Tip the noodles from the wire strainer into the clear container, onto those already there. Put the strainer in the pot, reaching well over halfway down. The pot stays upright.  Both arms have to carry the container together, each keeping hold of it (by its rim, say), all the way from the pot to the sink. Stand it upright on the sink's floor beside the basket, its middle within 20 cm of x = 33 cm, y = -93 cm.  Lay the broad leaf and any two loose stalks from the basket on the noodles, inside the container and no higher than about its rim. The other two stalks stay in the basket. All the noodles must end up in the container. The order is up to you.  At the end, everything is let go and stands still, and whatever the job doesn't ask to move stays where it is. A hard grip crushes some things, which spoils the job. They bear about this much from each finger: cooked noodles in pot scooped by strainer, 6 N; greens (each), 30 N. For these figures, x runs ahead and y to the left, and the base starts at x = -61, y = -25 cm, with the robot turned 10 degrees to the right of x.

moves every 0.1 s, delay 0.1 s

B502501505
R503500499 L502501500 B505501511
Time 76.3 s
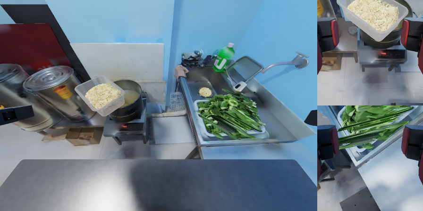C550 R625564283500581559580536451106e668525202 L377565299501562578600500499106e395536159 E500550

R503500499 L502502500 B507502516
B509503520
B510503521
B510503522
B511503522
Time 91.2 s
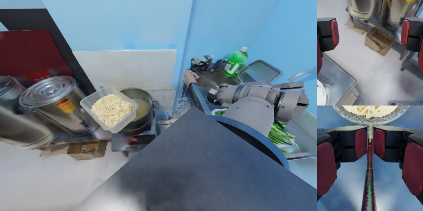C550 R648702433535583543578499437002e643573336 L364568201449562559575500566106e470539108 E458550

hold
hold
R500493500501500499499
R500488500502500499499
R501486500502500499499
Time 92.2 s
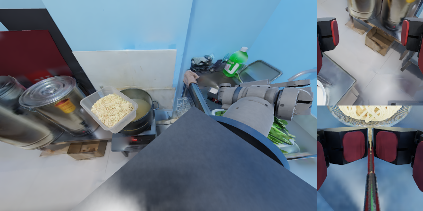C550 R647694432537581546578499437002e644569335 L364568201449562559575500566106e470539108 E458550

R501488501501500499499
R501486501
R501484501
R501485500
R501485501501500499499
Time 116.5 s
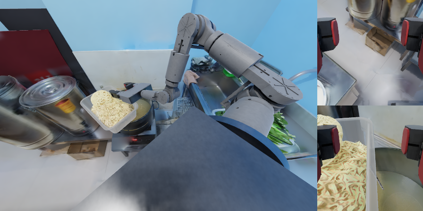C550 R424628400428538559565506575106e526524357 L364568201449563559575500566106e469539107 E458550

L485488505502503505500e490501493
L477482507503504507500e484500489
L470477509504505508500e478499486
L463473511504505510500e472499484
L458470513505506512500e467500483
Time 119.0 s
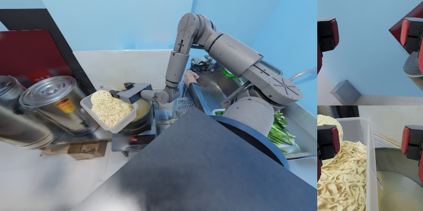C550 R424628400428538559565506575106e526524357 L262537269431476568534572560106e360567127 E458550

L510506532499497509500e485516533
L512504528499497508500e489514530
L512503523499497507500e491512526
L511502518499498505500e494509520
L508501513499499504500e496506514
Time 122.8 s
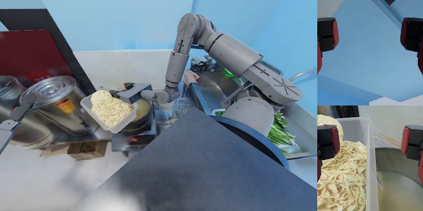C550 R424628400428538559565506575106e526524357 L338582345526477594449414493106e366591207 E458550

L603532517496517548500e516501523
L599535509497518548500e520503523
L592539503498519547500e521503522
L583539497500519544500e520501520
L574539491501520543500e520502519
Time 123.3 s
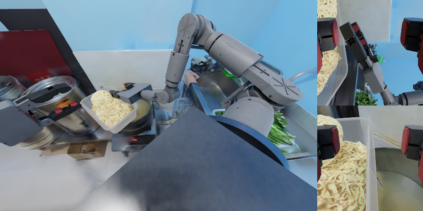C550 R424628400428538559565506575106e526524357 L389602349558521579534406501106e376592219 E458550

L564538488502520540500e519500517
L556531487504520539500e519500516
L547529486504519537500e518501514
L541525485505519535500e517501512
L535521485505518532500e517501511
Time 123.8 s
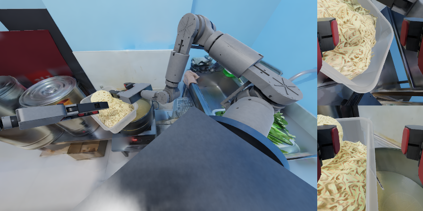C550 R424628400428538559565506575106e526524357 L418619342554559560583451473106e386593227 E458550

L529517487505516528500e516501509
L525513488506516526500e514501508
L521510489506514524500e513500507
L517507490505512521500e511500506
L514504492504511517500e510499506
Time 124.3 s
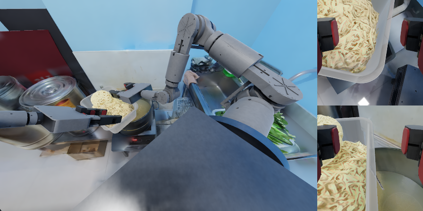C550 R424628400428538559565506575106e526524357 L431626336538575554585495447106e393593232 E458550

L511503493504509514500e508499505
L509502495503507512500e506500503
L507501497502505508500e505499503
L503500498501503504500e503500501
Le501500500
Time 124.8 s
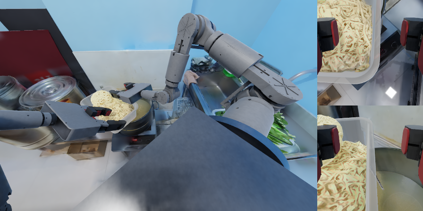C550 R424628400428538559565506575106e526524357 L435627333531579553577513437106e396593233 E458550

hold
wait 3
R500506499500500500484 L500506500500500500484
R500512498500500500484 L501512499500500500484
R501512499 L500512499
R501513499500500500495 L501513498500500500484
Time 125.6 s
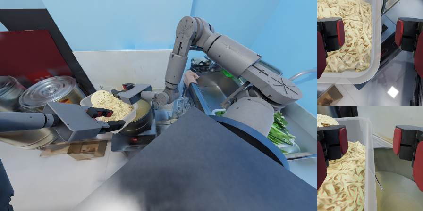C550 R424631400429538559566506575094e524527358 L435630333530579553576514437090e396595232 E458550

R500514498500500500483 L501514498501500500485e491509491
R500513499500500500505 L501513499500500500511e490507491
R500514499 L500513499500500500487
R500514499500500500487 L500513499500500500491
R500512499500500500494 L500512499500500500512
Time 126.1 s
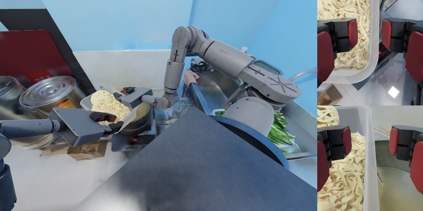C550 R424638399429537559566506575042e521534358 L435637332530579554576514437066e394600228 E458550

R501512499500500500510 L500511500500499500494
R500513500500500500493 L500513500
R500510500500500500507 L500510500500500500511e493503494
R500510500500500500513 L500510500e492503494
R500512500 L500512500
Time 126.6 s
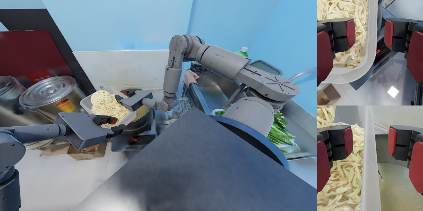C550 R424644400429537559566506575059e519539358 L435643332529579554577514437056e394604225 E458550

R500508499 L500508500
R500509498 L500508500
R501512500 L500511500
R501508500500499499460 L500507500500500500460
R501504500500499499460 L501502500500500500460
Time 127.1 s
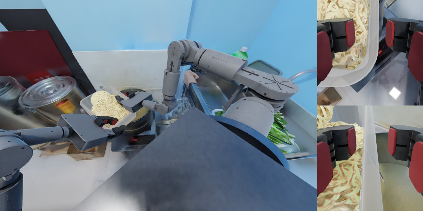C550 R422646399427536559565508575015e518543358 L435646333529578555576516437012e393606223 E458550

R501502499500499499495 L502503497499499499491
R501502499500500499480 L500500500500500500479
L501501499
L500500500
hold
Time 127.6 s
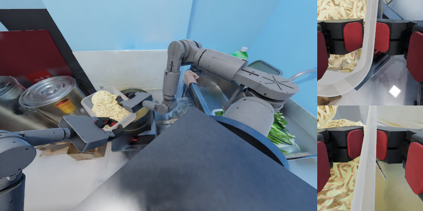C550 R423647399428537558565508575003e518543358 L435649332529579554576515437002e393606223 E458550

R500496500 L501496500
R500492500 L501492500
R500489499 L501489499
R502486499 L502485499
R502489500 L501488500
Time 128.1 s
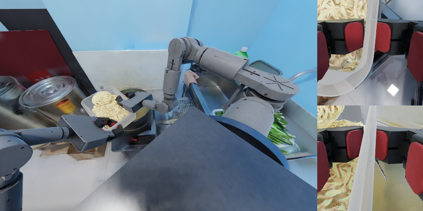C550 R424645397428539558565507576003e519540358 L435646330529580552577513437002e393604224 E458550

R501489499 L501489500
R501485499 L502486500e494490504
R502484499 L503484500e493489505
R502483500 L502484500
R501482501 L502485500
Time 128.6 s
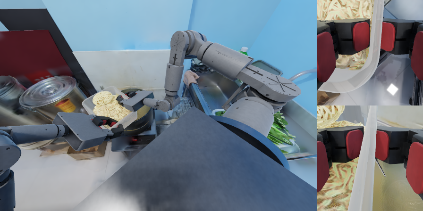C550 R426641396429540557565507576002e521534358 L436640329529580552576514437002e391600227 E458550

R500481501 L503484500
R500481501 L503484500
R501481501 L502484500
R501485501 L502487500
R499484501 L501487501e494489503
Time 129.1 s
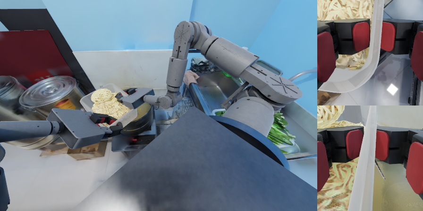C550 R427634395429540557565507576002e524527357 L437633329529580552576514437002e391596230 E458550

R498482502 L500485502e492487504
R499480503 L500483502
R499481503 L500483502
R498484502 L500486502
R498489502 L500492502
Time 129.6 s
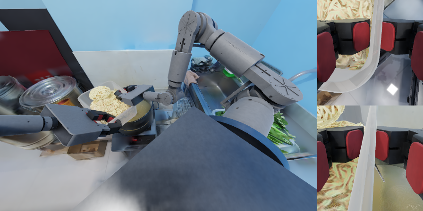C550 R427628395429540558565507576002e526522357 L437626329529580553576514437002e389591231 E458550

R499494502 L501497501
R499496502 L501498501
R499495502 L500498502
R499495502 L500498502
R499496502 L501498502
R499496502 L500498502
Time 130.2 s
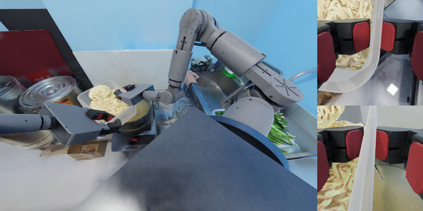C550 R427627395429540558565507576002e527521356 L437626329529580553576514437002e389590232 E458550

R499498501 L500498501
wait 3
B501499494
B501499488
B501498483
B502498480
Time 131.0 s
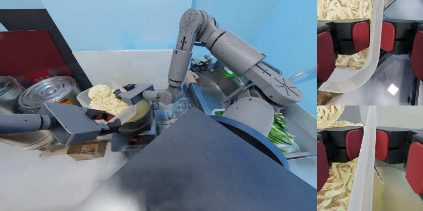C550 R428627396429540558566507575002e528521356 L438626329529580553576514437002e390590233 E458550

B502498479
B502497478
B502497478
B502497478
B502497478
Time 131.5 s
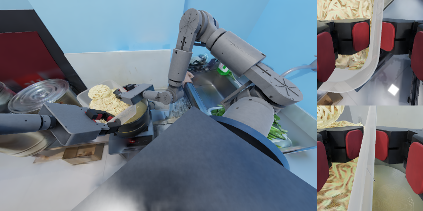C550 R429627395429540558565507576002e529522355 L439626328529580553576514437002e392591231 E458550

B501497478
B501496477
B501496477
B502496477
B502497477
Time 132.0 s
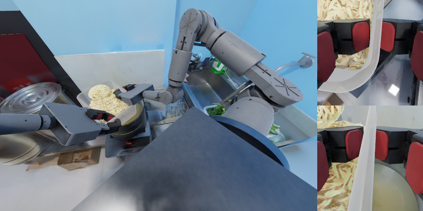C550 R435628396429540559566507575002e534523356 L444627330529580552576514436002e396592233 E458550

B502497478
B502497478
B501496478
B501496477
B501496477
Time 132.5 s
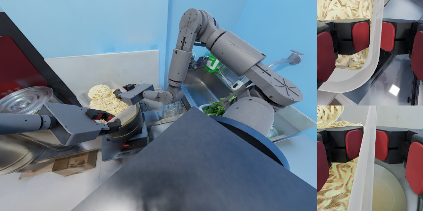C550 R435628396429540559566507575002e534523356 L444627330529580553576514436002e396592233 E458550

B502497477
B502497477
B502497478
B502497478
B502496478
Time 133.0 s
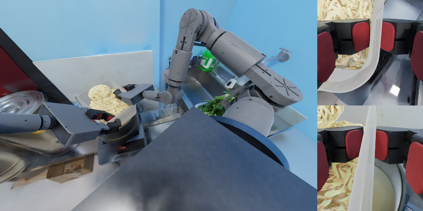C549 R432628395429540558566507575002e531523355 L441627328529580553576514437002e393592232 E458550

B502496478
B502496478
B502497477
B502497477
B502497477
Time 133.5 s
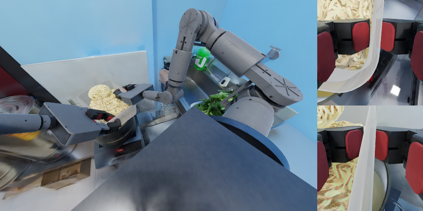C550 R430625397430540559566507575002e529520356 L439624330529580552576514436002e390589233 E458550

B502497477
B501497477
B501497478
B502496478
B502496478
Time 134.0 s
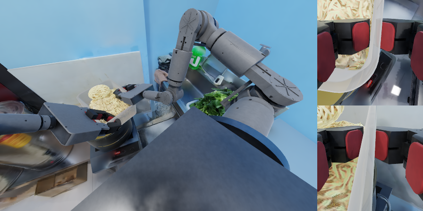C550 R432625396429539558565507576002e532520357 L442624329529580553577514437002e395589232 E458550

B502496478
B502497477
B502497477
B502497477
B502497477
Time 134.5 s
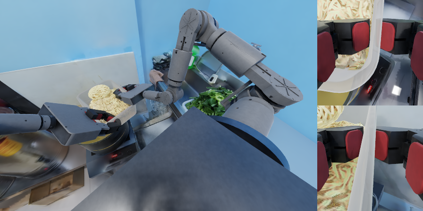C549 R431626396430539559566507575002e530521356 L440625330529580552576514436002e390590233 E458550

B502497478
B502497478
B502497478
B502497478
B502497477
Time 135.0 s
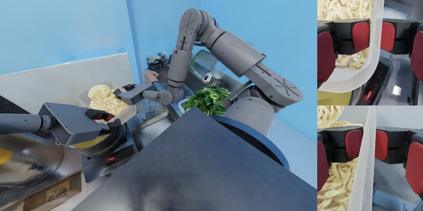C550 R431626393429539559566507575002e531520353 L441625327529580552576514436002e392590230 E458550

B502497477
B502497477
B502497477
B502497477
B502496478
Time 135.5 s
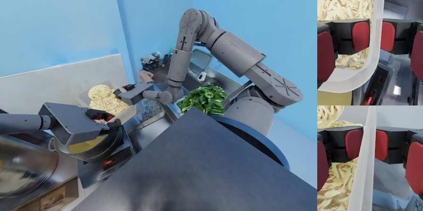C549 R432626396429539559566507575002e531520356 L441625329529580552576514436002e392589233 E458550

B502496478
B502497478
B502497478
B502497477
B502497477
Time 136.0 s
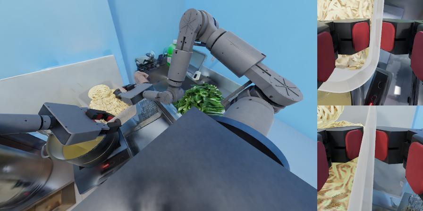C550 R432625395429539558566507575002e531520355 L441624329529580553576514437002e393589232 E458550

B502497477
B502497477
B503497478
B503497478
B503497478
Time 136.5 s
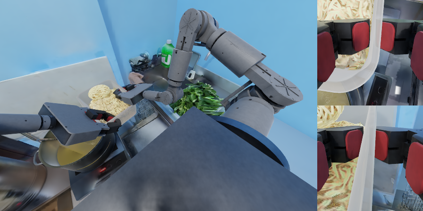C550 R432625396429539559566507575002e532520355 L442624329529580552576514436002e393589233 E458550

B502497478
B502497477
B502497477
B502497477
B502497477
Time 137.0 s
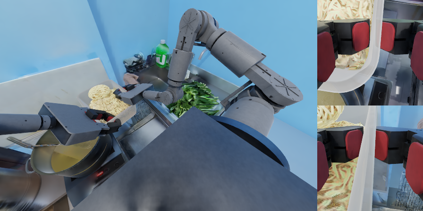C550 R429631398429539558566507575002e528526358 L438630331529580553576514437002e390595234 E458550

B502498483
B502498489
B502499494
hold
hold
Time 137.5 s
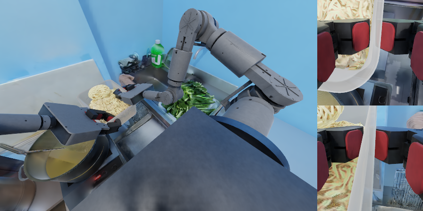C549 R427629394429539558565507575002e526524355 L436628328529580553576514437002e388593231 E458550

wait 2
B503499494
B506499489
B508499483
B509499481
B509498479
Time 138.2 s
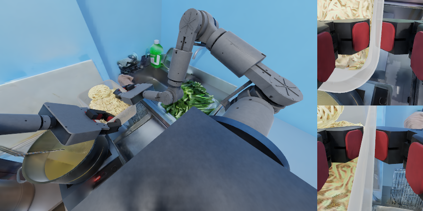C549 R429624393429539558565507575002e529518353 L439623326529580553576514437002e391588230 E458550

B509498478
B509498478
B509499478
B510499478
B510499478
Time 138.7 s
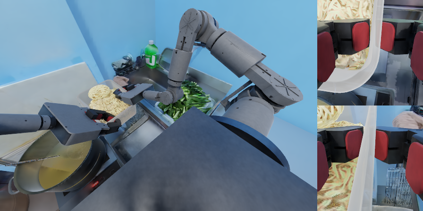C550 R426628393429539558565507576002e526523353 L436627326529580553577514437002e388592229 E458550

B510499478
B510499478
B509499477
B509498477
B509498477
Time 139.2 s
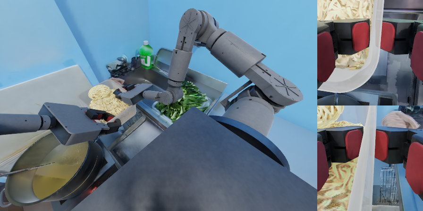C551 R429628394430539560567507574002e528522353 L438627328530580552575514435002e388591232 E458550

B510498478
B510499478
B510499478
B510499478
B509499478
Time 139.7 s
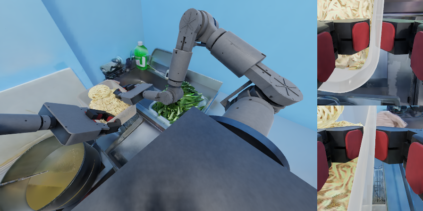C550 R429626390429539558566507575002e529521350 L439625323529580553576514437002e390590227 E458550

B509499478
B509499478
B510499477
B510498477
B510498477
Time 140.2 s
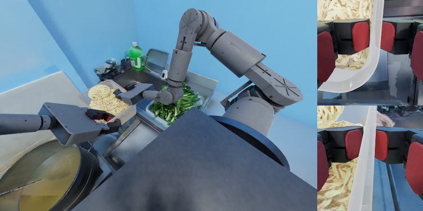C549 R429626397430539559566507574002e528520356 L438625330530580552575514436002e389589234 E458550

B510498478
B510499478
B509499478
B509499478
B509499478
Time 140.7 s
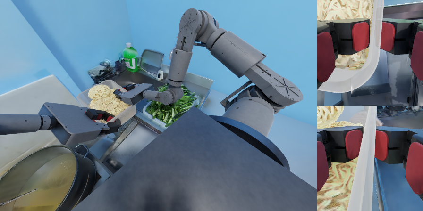C550 R433625394430539559566507575002e532520353 L441624327529580552576514436002e392589231 E458550

B510499478
B510499478
B508499483
B505499489
B503499493
